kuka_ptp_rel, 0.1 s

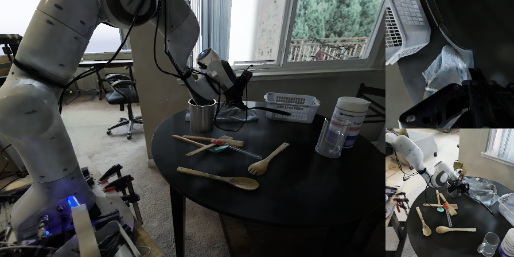R joints -9 36 0 -101 -63 183 -33, 789 -44 158, 69 -8 -72, -72 1 -69, 3. Camera -4 -582 491, 59 67 -45, 74 -67 -2

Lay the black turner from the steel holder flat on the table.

PTP_REL {A1 1.52, A2 2.08, A3 -3.04, A4 1.61, A5 -1.04, A6 2.10, A7 0.93}
GRIP(0.4)
